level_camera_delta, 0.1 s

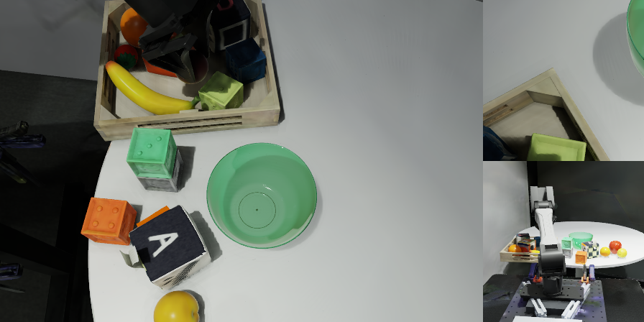R -74 431 370, 61 76 -22, -40 6 -91, 46. Camera 543, -1 90 43, 100 1 0

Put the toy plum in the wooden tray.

R479506513494505505495
